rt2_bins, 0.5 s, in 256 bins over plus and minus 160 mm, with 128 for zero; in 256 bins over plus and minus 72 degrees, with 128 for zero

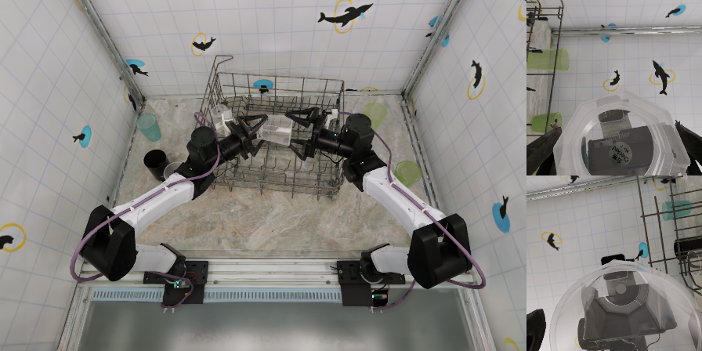R 321 -52 323, 42 91 -4, -16 3 -99, 95. L 332 16 317, 58 -81 1, 0 0 100, 71. Camera -177 -10 954, 49 4 -87, 1 -100 -4

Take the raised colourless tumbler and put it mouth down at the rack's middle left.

0 114 93 124 123 129 135 1 131 132 130 132 128 131 176
